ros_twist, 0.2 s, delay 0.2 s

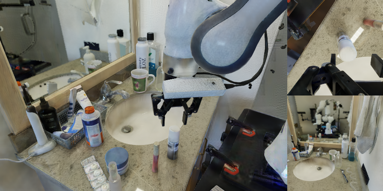R 312 175 147, 2 0 -100, 69 72 1, 63. Camera 97 570 502, 55 -66 -51, -77 -64 -1

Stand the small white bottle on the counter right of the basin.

twist: {linear: {x: -0.001, y: -0.001, z: -0.075}, angular: {x: 0.00, y: 0.00, z: 0.00}}
gripper: {position: 0.063}
